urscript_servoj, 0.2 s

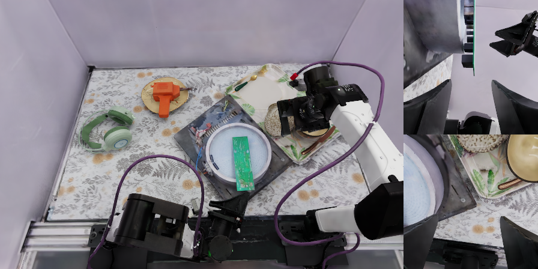R joints 8 79 73 -60 -1 0, 285 -261 180, 40 6 -91, 15 -99 0, 84. L joints -101 118 33 74 -79 -105, 92 -87 100, 93 -36 -4, 7 6 100, 54. Camera -127 25 847, 51 2 -86, 0 -100 -2
servoj([0.1381, 1.3834, 1.2796, -1.0401, -0.0221, -0.0047]) # right
rq_move(2) # right
servoj([-1.7582, 2.0544, 0.5832, 1.2952, -1.3726, -1.8257]) # left
rq_move(93) # left

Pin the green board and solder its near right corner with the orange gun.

rq_move(1) # right
servoj([-1.7582, 2.0544, 0.5830, 1.2952, -1.3726, -1.8233]) # left
rq_move(92) # left
